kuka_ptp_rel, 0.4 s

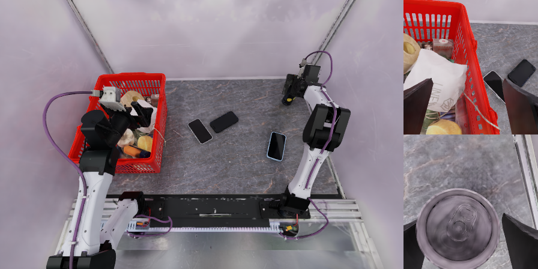R joints -14 129 104 -17 1 -1, 575 -445 91, 73 -18 -66, -24 -97 1, 84. L joints 1 45 51 -15 14 -9, 301 263 319, 96 -23 -15, -20 -96 20, 84. Camera -109 17 851, 49 3 -87, 1 -100 -3

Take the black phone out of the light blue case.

R: PTP_REL {A1 -0.07, A2 -8.96, A3 -8.34, A4 -0.84, A5 -0.07, A6 0.13}
L: PTP_REL {A1 -4.90, A2 5.05, A3 8.82, A4 -10.38, A5 0.22, A6 -5.29}
